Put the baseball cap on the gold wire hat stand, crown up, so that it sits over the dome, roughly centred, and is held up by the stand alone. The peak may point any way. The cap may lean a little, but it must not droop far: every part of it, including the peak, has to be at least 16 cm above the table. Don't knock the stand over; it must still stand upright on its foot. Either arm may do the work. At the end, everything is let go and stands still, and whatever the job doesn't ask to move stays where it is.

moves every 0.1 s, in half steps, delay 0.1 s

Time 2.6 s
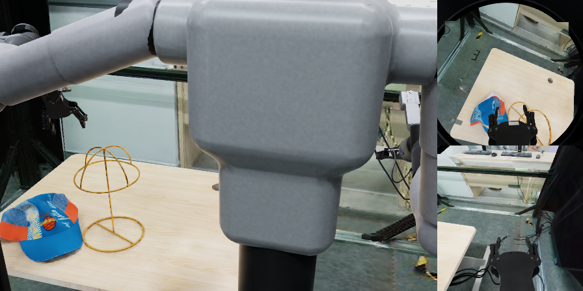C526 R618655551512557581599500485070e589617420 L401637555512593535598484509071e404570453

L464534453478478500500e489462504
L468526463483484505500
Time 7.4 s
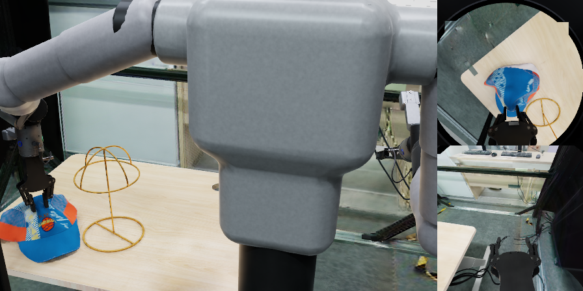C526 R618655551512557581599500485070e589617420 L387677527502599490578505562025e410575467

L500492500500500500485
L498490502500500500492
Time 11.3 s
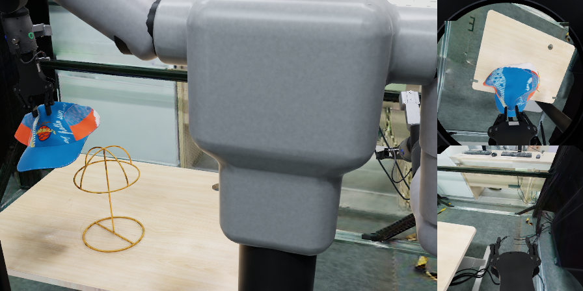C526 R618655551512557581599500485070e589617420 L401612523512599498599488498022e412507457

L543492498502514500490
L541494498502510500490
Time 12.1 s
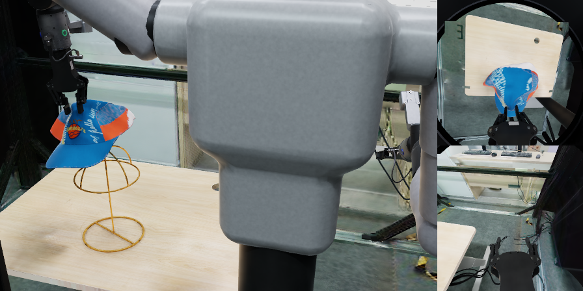C526 R618655551512557581599500485070e589617420 L419611522511599498598488483022e412506453

L517500497
L514500499
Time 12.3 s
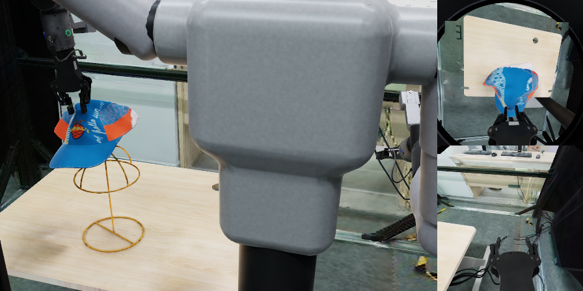C526 R618655551512557581599500485070e589617420 L421611522512599498598488482022e412506453

L514500499500502500490e493510495
L513500496e491512492
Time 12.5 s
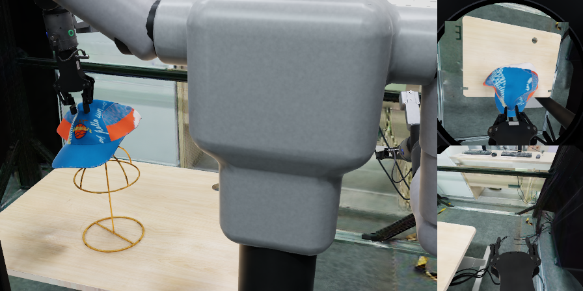C526 R618655551512557581599500485070e589617420 L422610522511599497598488481022e412506453

L516502499502504500490
L509502498
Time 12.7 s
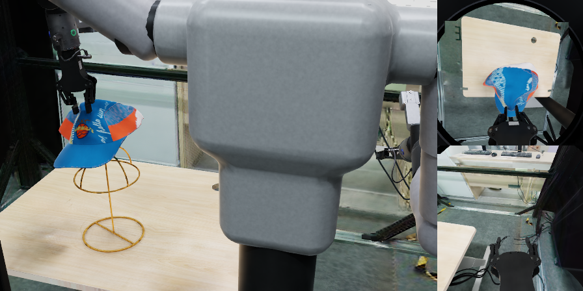C526 R618655551512557581599500485070e589617420 L424611521511599498597489480022e411507452

L504500499
hold
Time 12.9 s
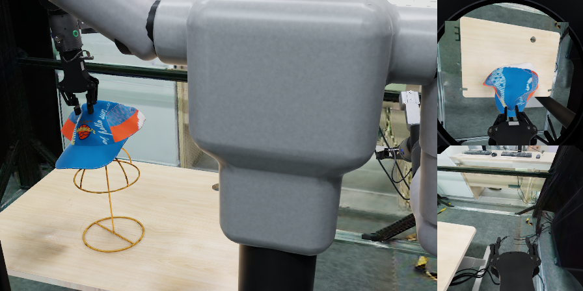C526 R618655551512557581599500485070e589617420 L424611521511599498597489480022e411507452

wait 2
L504514503497500506490
L507528503494500511490
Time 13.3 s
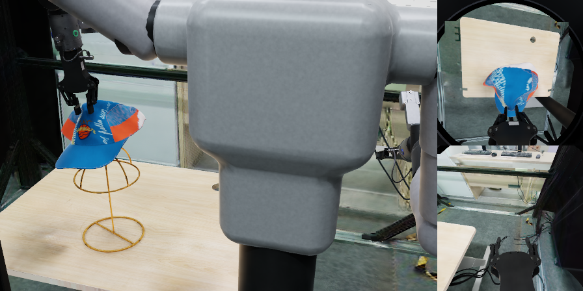C526 R618655551512557581599500485070e589617420 L424611522510599498597490480022e411507453

L514542501492500513490
L514548501493500515490
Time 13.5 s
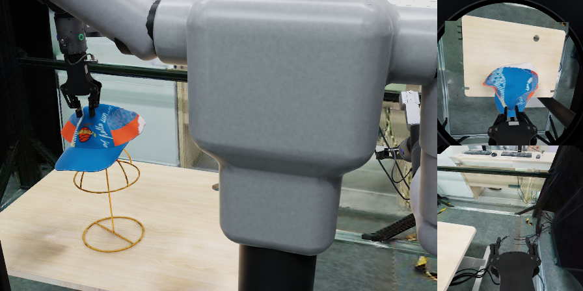C526 R618655551512557581599500485070e589617420 L425615522504600495598495481022e411508457

L510532500494502509490
L507528497495502503490e492522519
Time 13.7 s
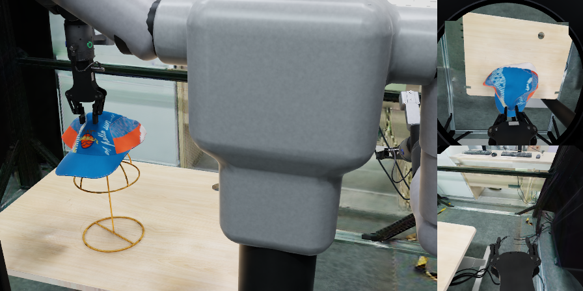C526 R618655551512557581599500485070e589617420 L427619522501600493598498480022e411510461

L502530500497500504490e491526515
L506530499
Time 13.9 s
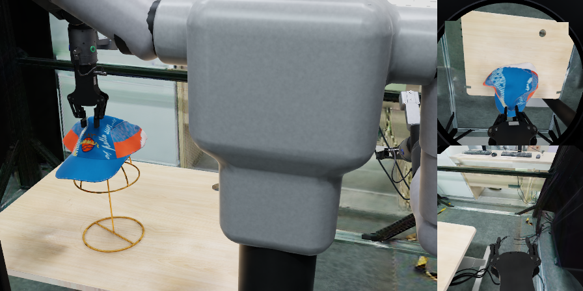C526 R618655551512557581599500485070e589617420 L427621523499600493598500480022e411512462

L504522501500500502490
L500518500
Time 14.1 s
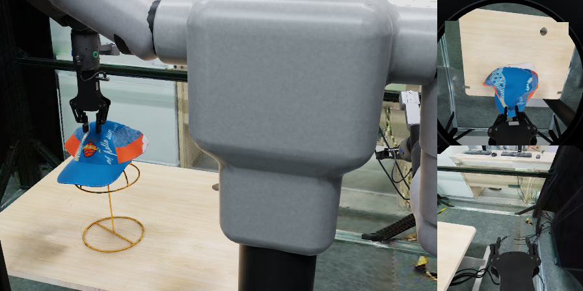C526 R618655551512557581599500485070e589617420 L427623523499600493598500480022e410513463

L500516498
L500518498
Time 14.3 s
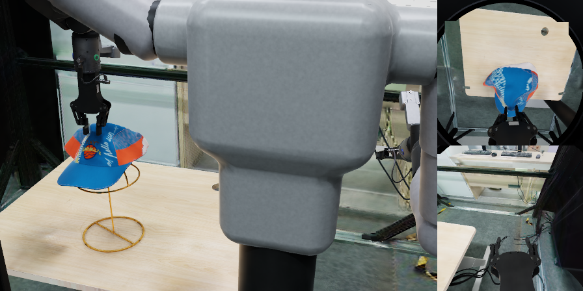C526 R618655551512557581599500485070e589617420 L427625523498600493598500480022e410514464

L500514500
L498512500
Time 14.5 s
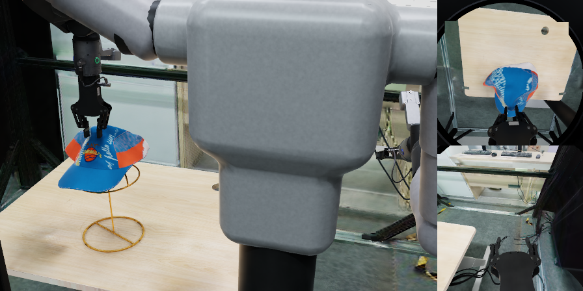C526 R618655551512557581599500485070e589617420 L427626522498600492598500480022e410515464

L498512502
L498510500
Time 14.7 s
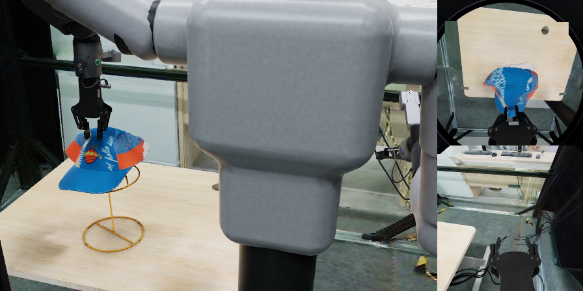C526 R618655551512557581599500485070e589617420 L427627523498600493598500480022e410515465

L498506500
hold
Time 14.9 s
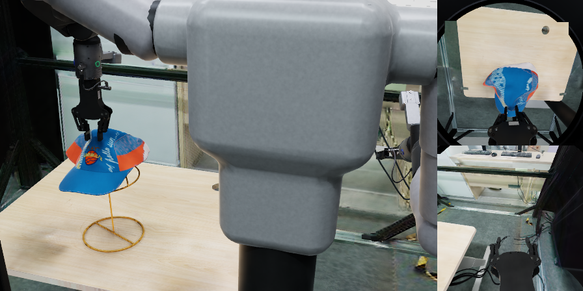C526 R618655551512557581599500485070e589617420 L427628523498600493598500480022e410516465

hold
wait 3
L498500500500500502540
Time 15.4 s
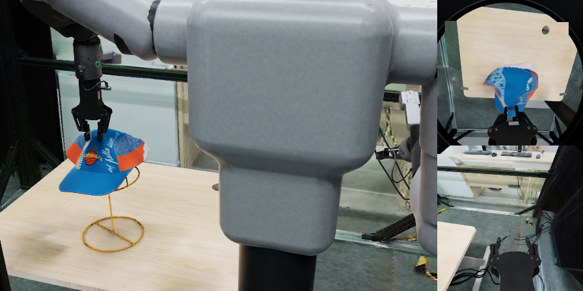C526 R618655551512557581599500485070e589617420 L427628523498600493598500480022e410516465

L498500500500500502540
L504498501498500500535
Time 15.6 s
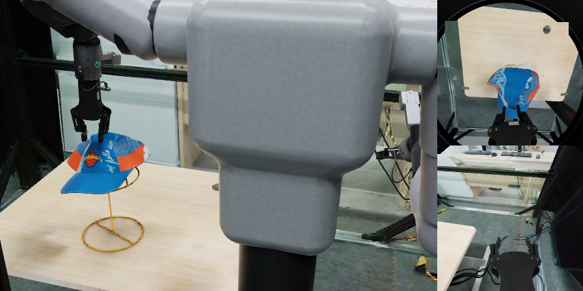C526 R618655551512557581599500485070e589617420 L427628523497600492598501480052e410516465

L502498500500500500516
L500500500500500500505
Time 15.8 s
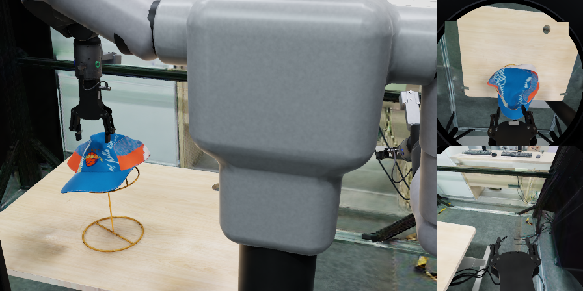C526 R618655551512557581599500485070e589617420 L427628523498600492598501480066e410516465

hold
hold
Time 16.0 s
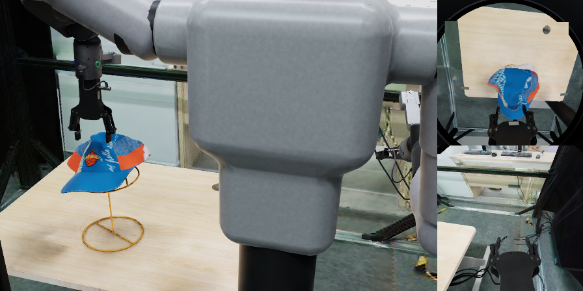C526 R618655551512557581599500485070e589617420 L427628522497600492598501480067e410516465

hold
L502488502
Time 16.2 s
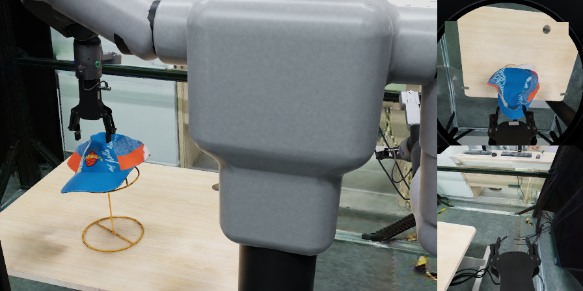C526 R618655551512557581599500485070e589617420 L427628523497600492598501480067e410516465

L502476502
L501458504507500503500
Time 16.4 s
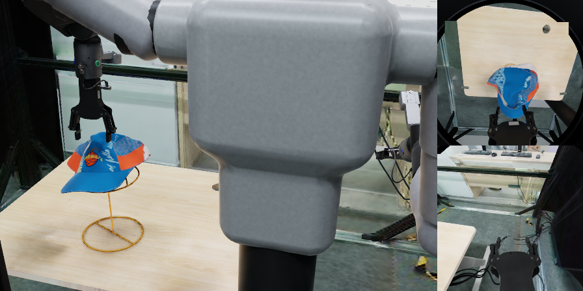C526 R618655551512557581599500485070e589617420 L427627522498600492598501480067e410515465

L503446505515500507500
L503440494521500510500
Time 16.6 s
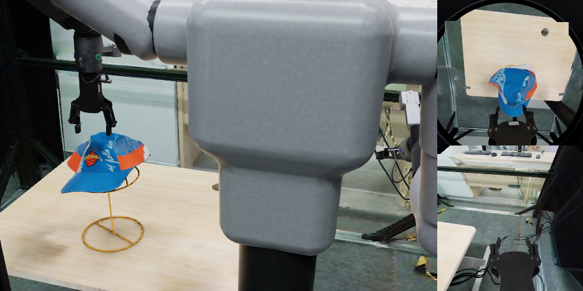C526 R618655551512557581599500485070e589617420 L428621523496600497598504480067e412509462

L507438485524500511500e495476418
L511446476522500510500e477512408
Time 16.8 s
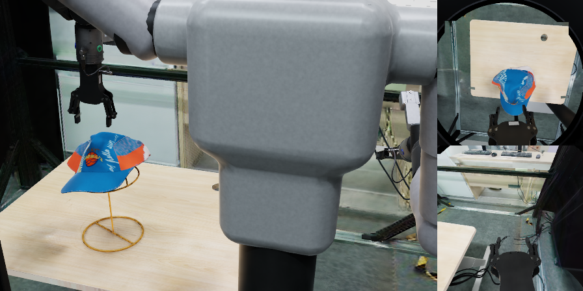C526 R618655551512557581599500485070e589617420 L427616523492600503598509481067e413506457

L523458478523502506500
L517478487514502503500
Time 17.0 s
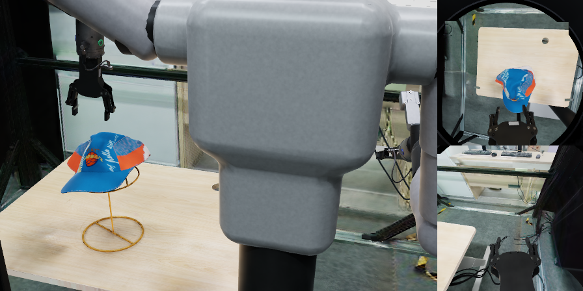C526 R618655551512557581599500485070e589617420 L428611520488599511597514482067e411507449

L509492496
hold
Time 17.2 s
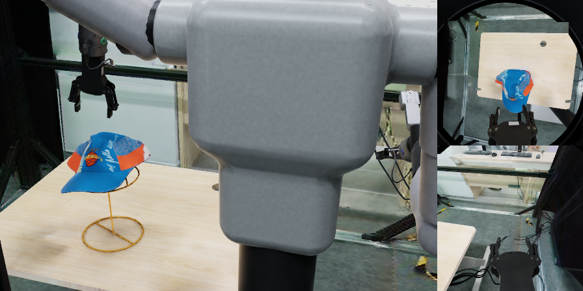C526 R618655551512557581599500485070e589617420 L430609519487598515597515482067e410508444

hold
hold
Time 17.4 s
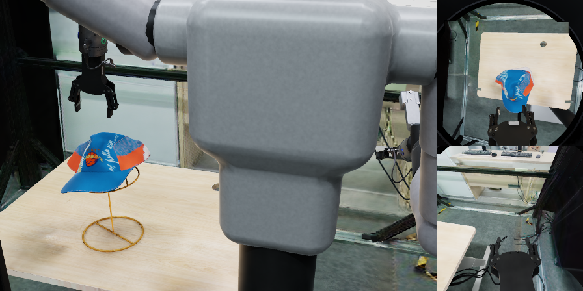C526 R618655551512557581599500485070e589617420 L430609519487598515597515482067e410508444

hold
hold
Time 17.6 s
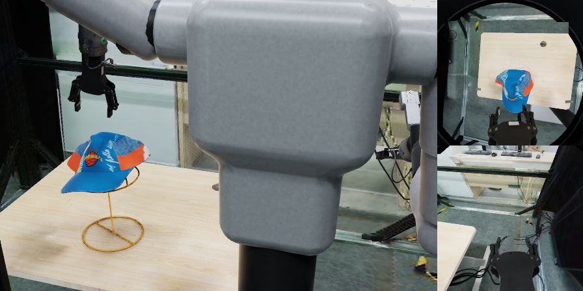C526 R618655551512557581599500485070e589617420 L430609519487598515597515482067e410508444

hold
hold
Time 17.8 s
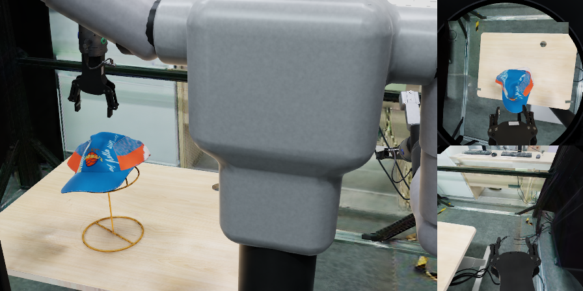C526 R618655551512557581599500485070e589617420 L430609519487598515597515482067e410508444

hold
hold
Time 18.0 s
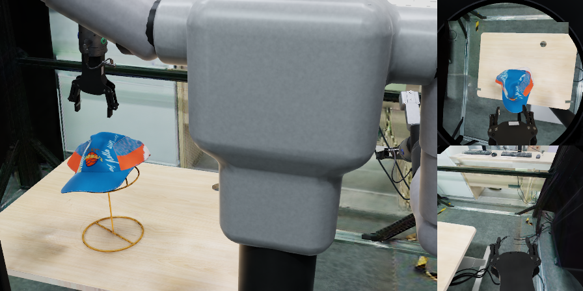C526 R618655551512557581599500485070e589617420 L430609519487598515597515482067e410508444

hold
hold
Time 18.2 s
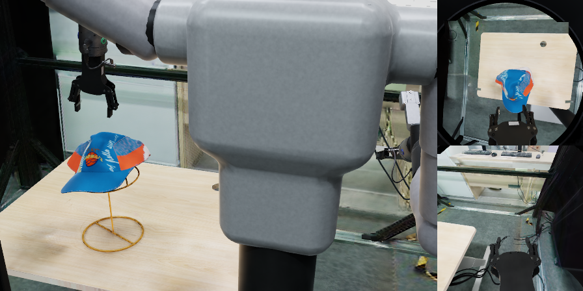C526 R618655551512557581599500485070e589617420 L430609519487598515597515482067e410508444

hold
hold
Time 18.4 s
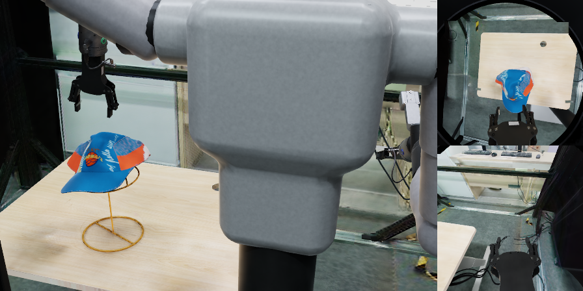C526 R618655551512557581599500485070e589617420 L430609519487598515597515482067e410508444

done
